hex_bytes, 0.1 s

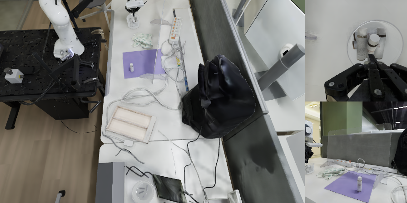R -157 999 1348, -1 100 8, -98 1 -21, 0. Camera 1092, 1 89 46, 100 -1 0

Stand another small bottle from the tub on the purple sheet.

800800800800800800FFE
